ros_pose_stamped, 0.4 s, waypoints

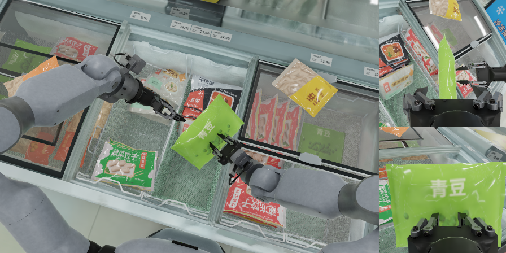R 481 -2 147, 54 60 -59, 83 -49 26, 36. L 486 126 279, 10 -65 -75, -55 -66 50, 89. Camera 101 -14 1254, 34 9 -94, 25 -97 0
right_pose: {position: {x: 0.4809, y: -0.0019, z: 0.1471}, orientation: {x: -0.744, y: -0.492, z: -0.437, w: 0.114}}
right_gripper: {position: 0.0357}
left_pose: {position: {x: 0.4863, y: 0.1262, z: 0.2792}, orientation: {x: 0.900, y: -0.255, z: 0.147, w: 0.321}}
left_gripper: {position: 0.0887}

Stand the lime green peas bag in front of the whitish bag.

right_pose: {position: {x: 0.4828, y: -0.0011, z: 0.1488}, orientation: {x: -0.743, y: -0.492, z: -0.440, w: 0.114}}
right_gripper: {position: 0.0000}
left_pose: {position: {x: 0.4955, y: 0.0549, z: 0.1946}, orientation: {x: 0.900, y: -0.250, z: 0.146, w: 0.325}}
left_gripper: {position: 0.0898}
